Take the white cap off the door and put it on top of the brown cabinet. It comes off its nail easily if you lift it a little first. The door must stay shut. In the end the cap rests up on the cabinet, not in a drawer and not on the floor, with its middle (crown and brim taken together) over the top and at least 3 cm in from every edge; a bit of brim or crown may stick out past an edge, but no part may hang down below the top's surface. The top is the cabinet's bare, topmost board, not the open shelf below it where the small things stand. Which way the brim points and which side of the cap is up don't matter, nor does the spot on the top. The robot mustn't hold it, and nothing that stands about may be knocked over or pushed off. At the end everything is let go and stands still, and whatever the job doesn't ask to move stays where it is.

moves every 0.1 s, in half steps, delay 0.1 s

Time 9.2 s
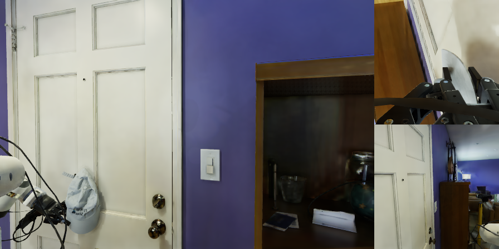C501 R366621511583555501516474595027e298523408

R500502502502500500475
R498502504502500500476
R498502504502500500476
R498502504
R498502504
R498502504
R498502504
R498494502
R498486500
R496472492
R493460486
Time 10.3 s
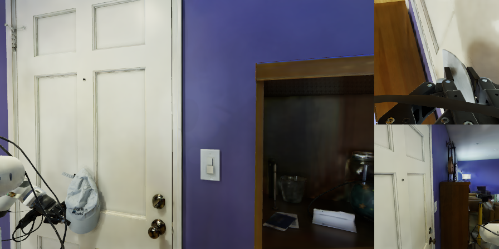C501 R366621510583556500516475595024e298523407

R490448469
R489436457
R490430438500498498480
R496426428500498498485
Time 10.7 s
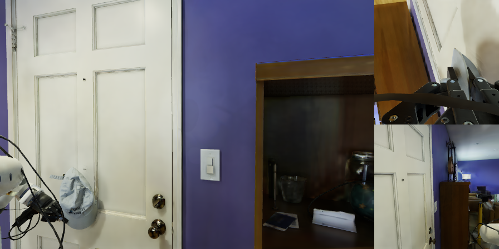C501 R364617506583556500517474595014e297520403

R501442448500498498488
R504458468498498498491
R509476483496498498493
R515488489496500498493
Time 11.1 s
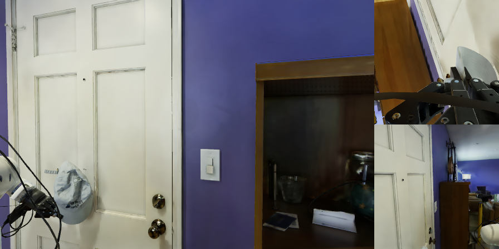C501 R362610500583556502516472595007e297515394

R516490491494500498493
R512490493
R508492496
R504494496
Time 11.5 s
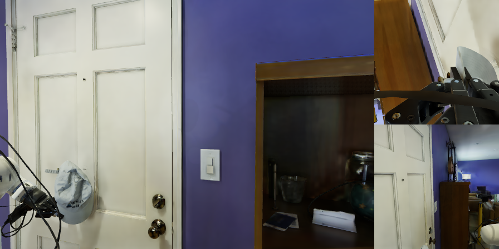C501 R364609499583555502516473595007e297515393

R502496496
R500498496
hold
hold
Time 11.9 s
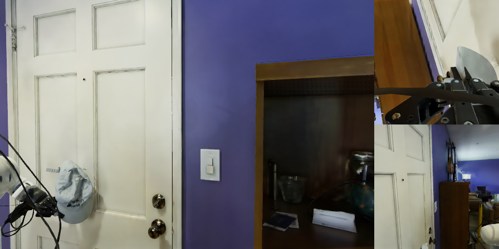C501 R364609499583555501516474595007e297514393

hold
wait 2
R516470493500504500493
R529438484500508500493
R549398473500512502493
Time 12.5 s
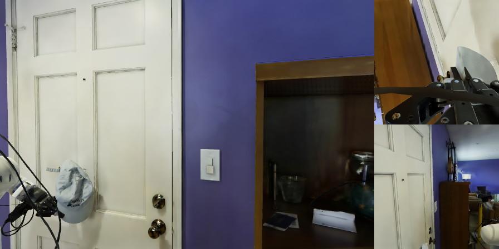C501 R365607499583555501516474595007e297513393

R556370461500516504493
R561360450498516506493
R561358446496516506493
R563362444496516506493
